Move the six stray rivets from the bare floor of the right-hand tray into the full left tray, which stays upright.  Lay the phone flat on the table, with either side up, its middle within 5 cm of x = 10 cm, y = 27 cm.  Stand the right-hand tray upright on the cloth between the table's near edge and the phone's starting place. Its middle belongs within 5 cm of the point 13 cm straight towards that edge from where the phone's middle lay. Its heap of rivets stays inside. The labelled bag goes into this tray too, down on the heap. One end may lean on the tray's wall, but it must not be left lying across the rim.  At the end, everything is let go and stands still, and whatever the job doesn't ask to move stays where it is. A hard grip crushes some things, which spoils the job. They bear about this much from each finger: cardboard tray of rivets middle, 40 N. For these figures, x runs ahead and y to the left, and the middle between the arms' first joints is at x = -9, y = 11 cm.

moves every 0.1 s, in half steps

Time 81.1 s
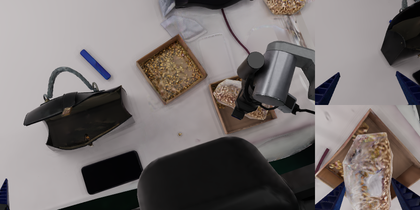C580 R556763299505600498455500411080e616681272 L397726247508559580600499491104e433672142

R505516497
R507510496
R510510494
R510510494
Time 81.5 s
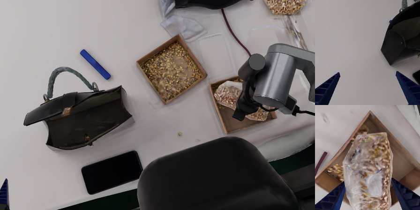C580 R557765298505600498455500411080e616682271 L397726247508559580600499491104e433672142

R505516495
R502522499
R501524498
R501522498497500495490
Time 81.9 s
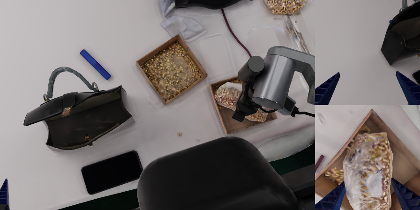C580 R558769298505600498455500411080e616683270 L397726247508559580600499491104e433672142

R498520499496500493490
R498520501496500493490
R499512502
R500504500
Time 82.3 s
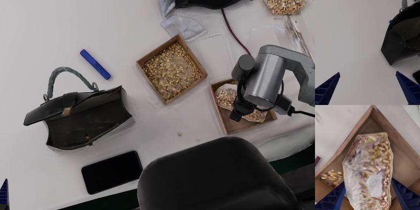C580 R558772298509599495455500411080e612686272 L397726247508559580600499491104e433672142

R500504500500500500514
R500504500500500500514
R500504500500500500511
hold
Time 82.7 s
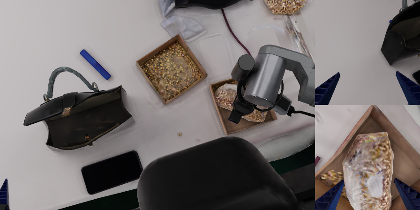C580 R558772298509599496455500411092e612686272 L397726247508559580600499491104e433672142

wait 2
R500490500
R500478500
R500468500
R499468502
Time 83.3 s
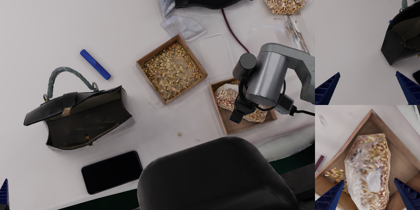C580 R558769298510599495455500411092e613685272 L397726247508559580600499491104e433672142

R499470502
R498470501
R498468501
R499474502
